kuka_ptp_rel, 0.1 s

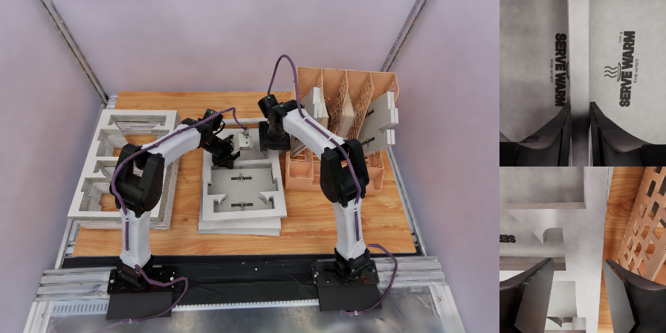R joints 26 123 105 -56 5 25, 404 -108 80, 28 5 -96, 2 -100 -4, 48. L joints -27 120 90 -39 34 55, 374 36 57, 0 -64 -77, -100 -3 2, 13. Camera -139 5 936, 49 -3 -87, -4 -100 2

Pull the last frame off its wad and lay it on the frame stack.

R: PTP_REL {A1 -0.15, A2 -1.48, A3 2.04, A4 -2.11, A5 -0.15, A6 -0.11}
R: GRIP(49.1)
L: PTP_REL {A1 0.02, A2 -0.98, A3 2.75, A4 -3.77, A5 0.04, A6 -0.43}
L: GRIP(0.0)
